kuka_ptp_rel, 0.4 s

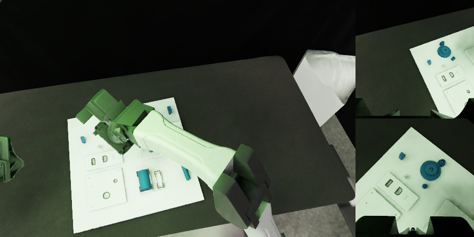R joints 44 122 111 -50 1 0, 361 86 122, 37 33 -87, 68 -73 1, 9. L joints 28 84 80 -54 32 38, 327 350 208, 64 -25 -72, -34 -94 2, 51. Camera 14 -4 827, 50 -9 -86, -19 -98 0

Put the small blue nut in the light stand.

R: PTP_REL {A1 5.43, A2 5.14, A3 6.67, A4 -4.53, A5 -0.38, A6 0.31}
R: GRIP(0.0)
L: GRIP(50.6)
